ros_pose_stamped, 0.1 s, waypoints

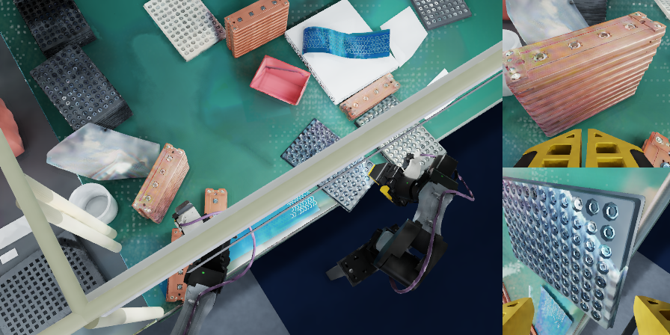R 163 -419 73, 61 24 -76, -70 -29 -65, 65. L 354 95 156, 90 8 -42, 8 -100 -2, 0. Camera 58 72 1349, 25 -16 -96, -53 -85 0
right_pose: {position: {x: 0.1633, y: -0.4188, z: 0.0731}, orientation: {x: -0.778, y: 0.523, z: -0.199, w: 0.285}}
right_gripper: {position: 0.0654}
left_pose: {position: {x: 0.3538, y: 0.0947, z: 0.1563}, orientation: {x: -0.842, y: -0.031, z: -0.537, w: 0.030}}
left_gripper: {position: 0.0000}

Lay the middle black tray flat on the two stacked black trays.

right_pose: {position: {x: 0.1624, y: -0.4058, z: 0.0809}, orientation: {x: -0.772, y: 0.504, z: -0.227, w: 0.314}}
right_gripper: {position: 0.0662}
left_pose: {position: {x: 0.3532, y: 0.0939, z: 0.1562}, orientation: {x: -0.841, y: -0.032, z: -0.539, w: 0.030}}
